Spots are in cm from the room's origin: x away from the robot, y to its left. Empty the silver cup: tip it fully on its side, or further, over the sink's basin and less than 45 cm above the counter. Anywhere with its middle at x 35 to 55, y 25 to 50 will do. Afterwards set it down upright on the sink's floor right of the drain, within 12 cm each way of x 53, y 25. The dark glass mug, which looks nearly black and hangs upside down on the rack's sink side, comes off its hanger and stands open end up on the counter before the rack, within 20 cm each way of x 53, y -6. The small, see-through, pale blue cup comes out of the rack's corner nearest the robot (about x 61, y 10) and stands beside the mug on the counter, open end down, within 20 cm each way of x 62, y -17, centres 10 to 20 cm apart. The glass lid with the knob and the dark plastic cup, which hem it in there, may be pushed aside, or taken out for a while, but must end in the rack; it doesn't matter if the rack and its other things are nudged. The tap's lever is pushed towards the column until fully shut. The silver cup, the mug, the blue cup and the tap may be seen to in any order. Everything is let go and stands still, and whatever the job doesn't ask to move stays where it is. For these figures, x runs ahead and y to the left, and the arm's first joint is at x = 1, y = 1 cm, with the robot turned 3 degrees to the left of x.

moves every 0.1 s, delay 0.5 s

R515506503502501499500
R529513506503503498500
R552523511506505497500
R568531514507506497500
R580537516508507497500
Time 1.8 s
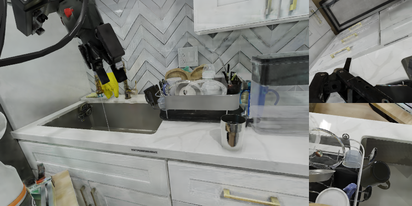C520 R478517340524597503435514574087e352468294

R584539519509508497500
R587538521509508497500
R588534521509508497500
R590532521509509497500
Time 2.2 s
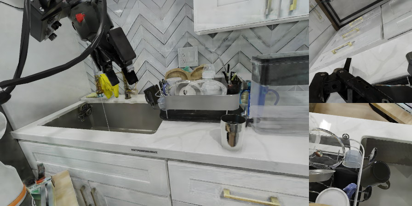C520 R486519342528596507437513576087e356466295

R592532520509508497500
R588530518508507496500
R584529515507506496500
R571522512504505496500
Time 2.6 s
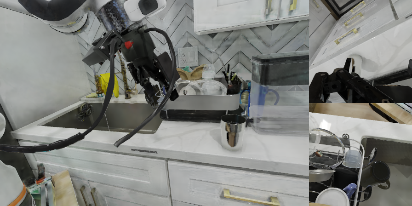C520 R508531346533593513443509581087e373456302

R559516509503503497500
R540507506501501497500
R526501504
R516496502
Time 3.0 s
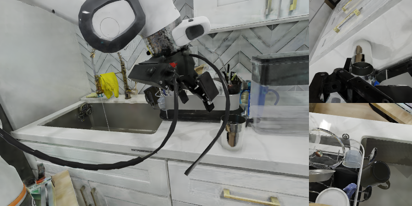C520 R533543353538590521451501587087e397451314

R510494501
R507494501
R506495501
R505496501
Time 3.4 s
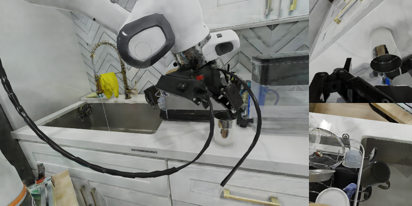C520 R545548355540589521454500589087e410451322

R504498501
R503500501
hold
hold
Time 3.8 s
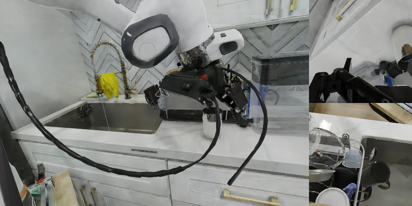C520 R547548355541589521454500589087e411452324

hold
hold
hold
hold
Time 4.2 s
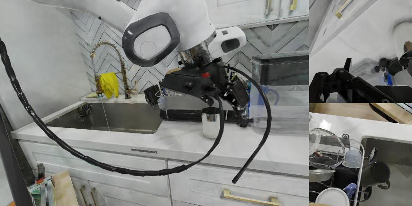C520 R548547355542588522453500588087e412452324

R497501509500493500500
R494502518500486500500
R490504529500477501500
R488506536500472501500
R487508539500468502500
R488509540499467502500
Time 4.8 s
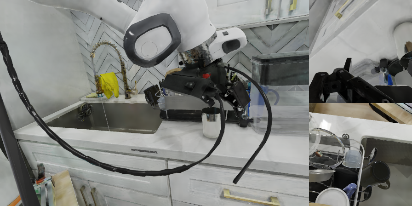C520 R548547356541588522453500588087e412452325

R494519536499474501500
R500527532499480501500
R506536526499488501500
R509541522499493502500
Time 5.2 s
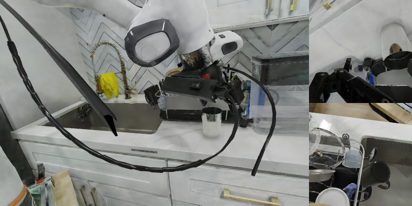C520 R545548366535588533432500573087e413452327

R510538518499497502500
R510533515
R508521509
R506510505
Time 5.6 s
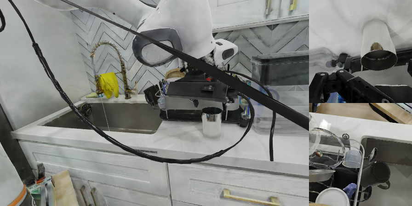C520 R544553375528587539418501557087e417454331

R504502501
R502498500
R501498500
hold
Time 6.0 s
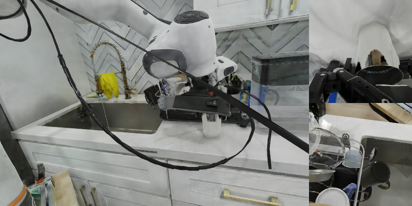C520 R545564380525588540416500554087e423457339

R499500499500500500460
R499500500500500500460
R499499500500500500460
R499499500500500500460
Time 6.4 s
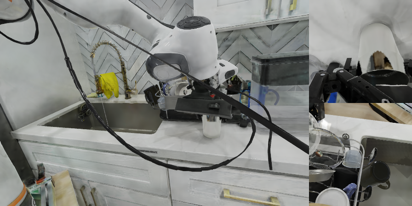C520 R547566381525588539416500554087e425458341

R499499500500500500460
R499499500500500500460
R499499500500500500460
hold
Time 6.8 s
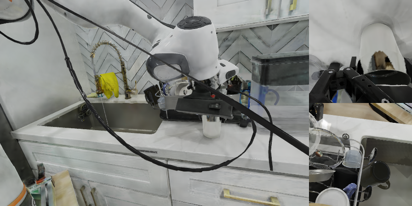C520 R547566381525588539416500554068e425458341

hold
hold
hold
hold
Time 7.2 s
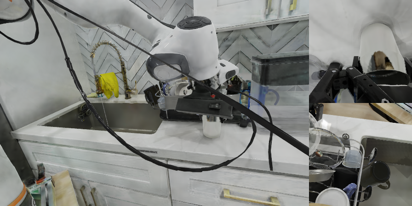C520 R547565381525588540416500554068e425458340

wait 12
R495485495
R491469491
R473451494500506501490
R456440498502513501490
R438451510503520501490
R442467515504518500490
R437483522504520501490
R449494518503518501490
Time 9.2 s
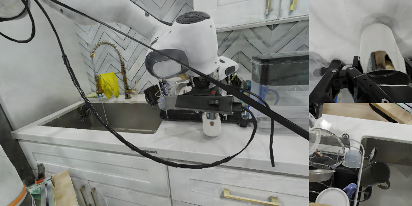C520 R546560379526589537416502554068e421456336

R448497519502522501490
R459498513501519500490
R453496515501523500490
R462497510501519500490
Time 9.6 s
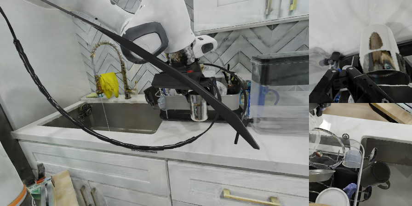C520 R532546383533589533427501568068e407451324

R453495514501524500490
R464496509501519501490
R451494514501525501490
R439493518500531502490
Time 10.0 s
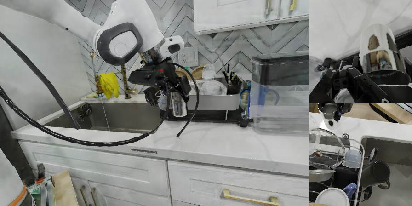C520 R519545389537588528439501579068e398450318

R427491523499536502490
R421489529499537501490
R421488530499537500490
R427488535499534500490
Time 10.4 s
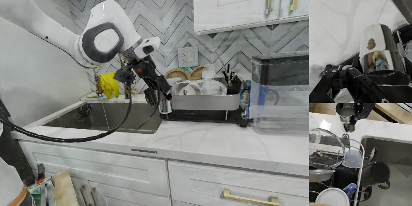C520 R504543396544588521458500591068e385451318

R432487541499532500490
R437488551500527504490
R438491560502524509490
R443495562505519524490
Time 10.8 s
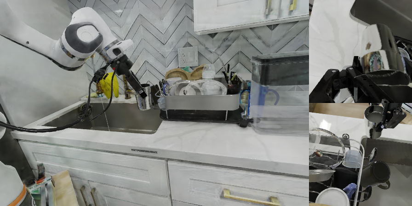C520 R480542407547588505490499599068e373453319

R446499561509515537490
R459501551511510547490
R469501542512506552490
R475501534513501555490
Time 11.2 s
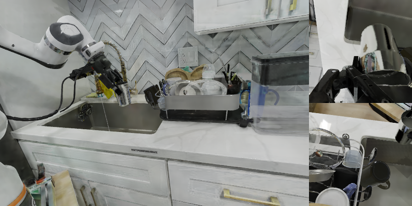C520 R461539417550586493514500599068e366455322

R475500531515499555490
R474498531516498555490
R472496532516498554490
R472493533516497553490
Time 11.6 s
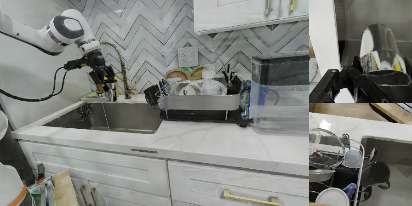C520 R444538431519598497530497595068e376453328

R474492533517497553490
R476490533518497553490
R479489532518498553490
R484488530518499551490
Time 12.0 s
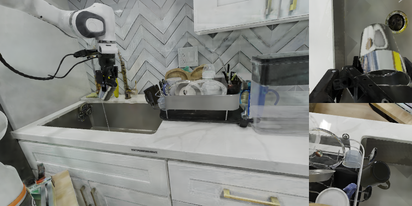C520 R439539436476597509532499595068e388451332

R488488529517499548490
R493488526514499539490
R497487523512499532490
R501486518509500522490
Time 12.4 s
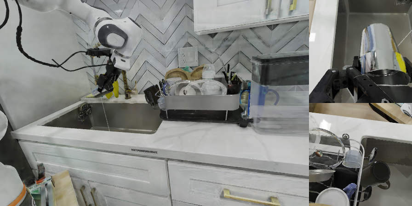C520 R430540441434572521531501595068e404452338

R504485514507500514490
R506485511505500509490
R506484509504500507490
R506485509504501506490
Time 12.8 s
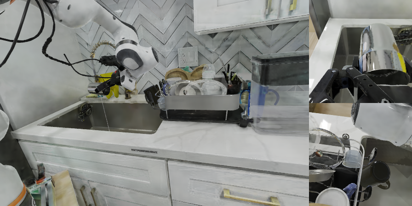C520 R423540446410534527530502595068e420457345

R506486508504501506490
R506490507503501506490
R505495504502500504490
R504500503
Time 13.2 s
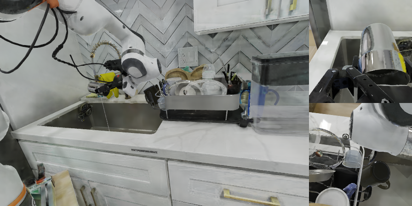C520 R423540448408527528529501596068e425460347

R502501501
R500501501
hold
R498499500
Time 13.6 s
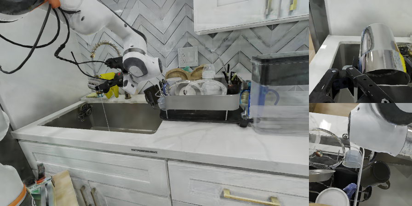C520 R424536450407522529530500595068e426460348

R498499499
R497500499
R498500499
R498500499
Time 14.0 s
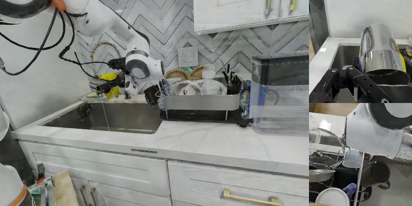C520 R425537450406520529530500596068e428461349

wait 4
R504503497496501490490
R508506496493501481490
R515511494488501465490
R519512493484501454490
R522511492481501447490
R523509491481501444490
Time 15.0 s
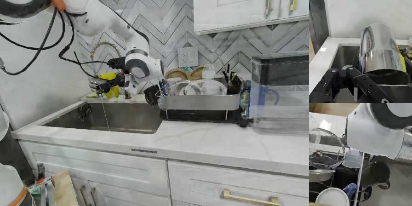C520 R425536450406520529529499596068e426461348

R525510491481501443490
R526513490482501443490
R527518490482501444490
R528522491483501445490
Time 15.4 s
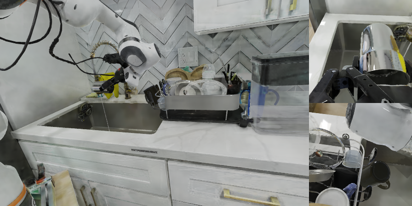C520 R430540449421556524529500596068e416456345

R530540494485501449490
R531556497486500453490
R530574500489500462490
R528585504491499469490
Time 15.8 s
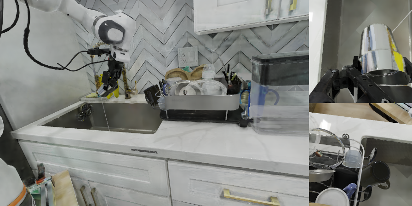C520 R436541447459591512529501596068e403452340

R524592508494498477490
R520595512495498482490
R515596514497498487490
R511596516498498491490
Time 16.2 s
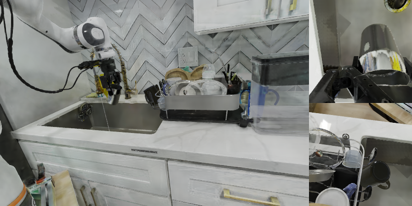C520 R446553443517598493531501595068e399452341

R508596516500498495490
R507596517
R505589518
R504584519502498501490
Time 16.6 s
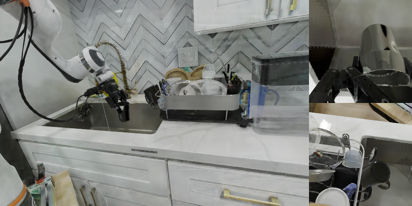C520 R453575442539591486532501595068e407455349

R502568519502497502490
R500555519502497501490
R498541519502497501490
R497533518502497501490
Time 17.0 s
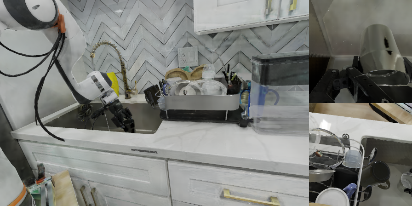C520 R457604441545588484532501595068e420466364

R496523517502497501490
R496516515502497501490
R496511514502497501490
R496509513503497501490
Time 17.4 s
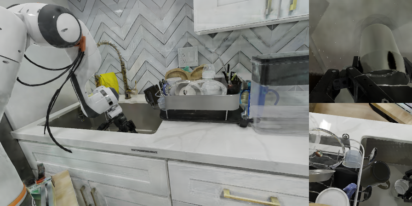C520 R458621442545588483532502595068e427475372

R496508512502497501490
R496508510
R496507506
R498504504
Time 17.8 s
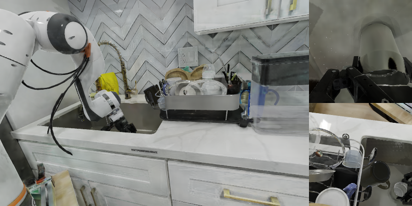C520 R458625443545588483532502595068e428479375

R498502502
R498502500
R498502499
R498502499
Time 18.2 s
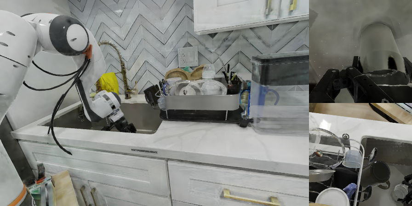C520 R458626445545588485530501595068e429480376

R498502499
R498502499
R498502499
R498502499
R498502499
R498502499
R498502499500500500520
R498502499500500500520
R498502499500500500520
R501499499500500500512
R505494501
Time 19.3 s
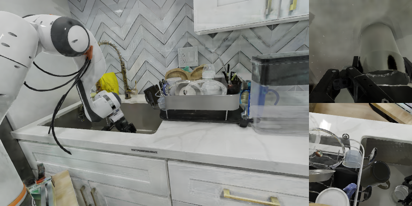C520 R458626446545588486530500596068e429480377

R506491503
R506491502
R505492500
R503493498
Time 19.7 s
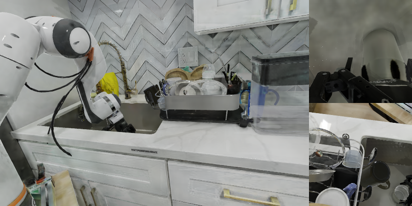C520 R456629445544589485530502595087e429481377

R502495497
R501497496
R500499495
R493485497
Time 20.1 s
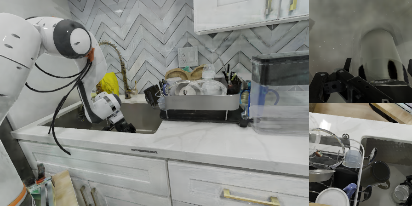C520 R456628446544589486530500595087e430481377

R488470499
R482450502
R477435502500501501500
R480421500502501502500
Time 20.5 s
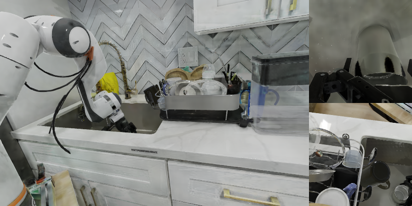C520 R457627447544589486530500595087e429480377

R485413496505501503500
R493408493508501505500
R498407492510500506500
R504410504515498507489
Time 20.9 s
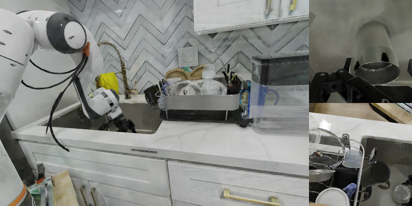C520 R455620448545588488529499596087e426476374

R508414516519496508489
R513424533523495509476
R516432546526493510484
R520443558528492511468
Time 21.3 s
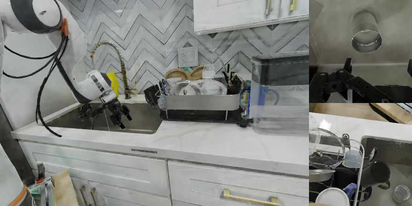C520 R452591451542591494529493595087e416462360

R524450566529492511478
R529454573530492511466
R531455579530491512475
R530460580529491512469
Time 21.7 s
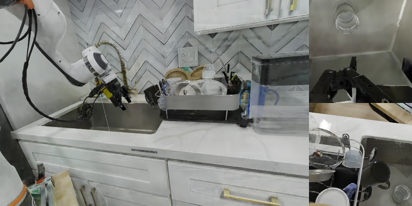C520 R456566459535592516526474593064e407455347

R529463579527492511479
R524472568523493510481
R519478558519495509491
R513487541513497507493
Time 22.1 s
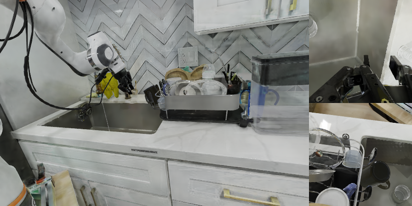C520 R462550476524586545521450584028e408455346

R509492529508498506500
R505496520505499505500
R503496515504500505500
R502497513504500504500
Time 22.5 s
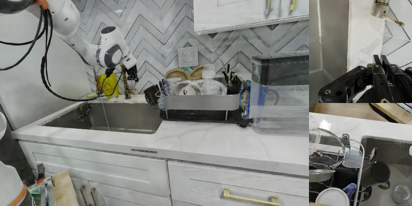C520 R469540493514575565519434573000e416458350

R502497512503500504500
R503498510503500503500
R503500507502500502500
R502501504
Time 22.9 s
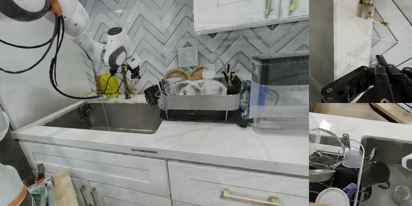C520 R471539497511572568519431570000e421460352

hold
hold
R498499499
R498499498
